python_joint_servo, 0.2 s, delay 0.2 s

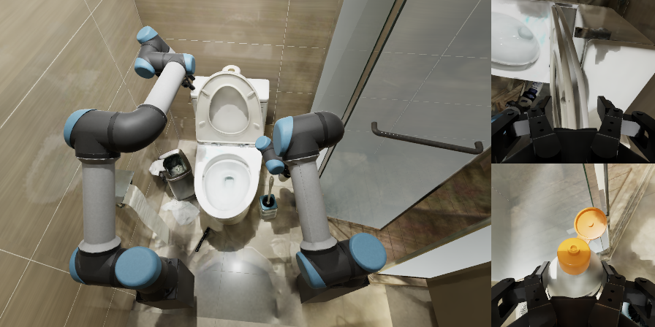R joints -170 -33 102 -151 -126 -230, 562 -261 436, -1 -60 -80, -89 37 -27, 57. L joints -190 -43 50 -107 -117 -103, 828 230 821, 7 -47 -88, 100 4 6, 56. Camera -186 43 1641, 55 -4 -84, -6 -100 0
right.servo_j([-2.963, -0.584, 1.782, -2.629, -2.203, -4.009])
right.gripper.move(0.057)
left.servo_j([-3.311, -0.749, 0.870, -1.864, -2.040, -1.803])
left.gripper.move(0.056)

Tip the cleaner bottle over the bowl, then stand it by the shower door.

right.servo_j([-2.903, -0.788, 2.011, -3.043, -2.227, -4.267])
right.gripper.move(0.018)
